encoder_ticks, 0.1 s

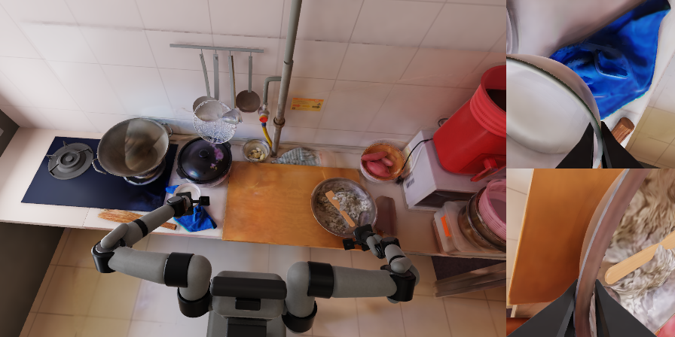R joints -60 83 -96 -77 -22 -27 -1, 310 -471 104, 44 16 -88, 82 31 47, 14. L joints -58 76 -76 -118 6 40 -41, 380 298 134, 16 3 -99, -97 -19 -17, 5. Camera -82 -4 1343, 49 1 -87, 5 -100 2
1361,2987,960,1172,1803,1746,2034,14,1387,2910,1182,711,2118,2502,1582,5

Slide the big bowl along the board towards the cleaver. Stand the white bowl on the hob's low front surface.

1430,2996,1030,1173,1790,1743,2023,0,1398,2946,1193,753,2118,2440,1569,0
